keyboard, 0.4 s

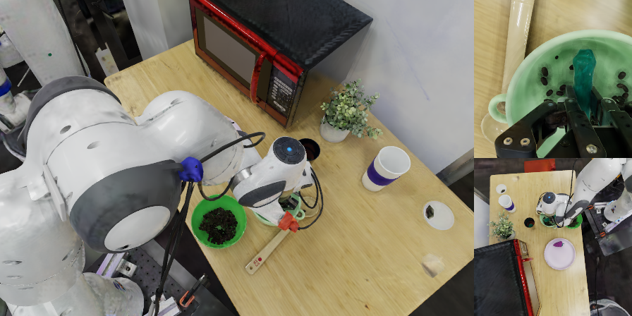R 109 913 317, 0 100 0, -84 0 55, 22. Camera 940, 0 89 46, 100 0 0

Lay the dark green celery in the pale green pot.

> a1 z12
